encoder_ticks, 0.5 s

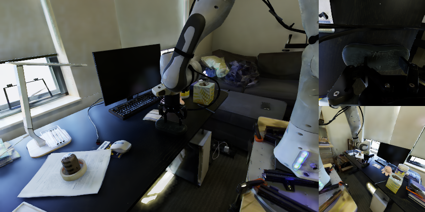R joints 9 22 -9 -137 9 158 -104, 493 -16 63, -2 -2 -100, -99 -13 2, 75. Camera 154 598 499, 51 -74 -44, -84 -54 -5
2153,2301,1942,494,2151,3842,866,75

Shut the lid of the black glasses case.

2135,2341,1958,528,2170,3855,840,74
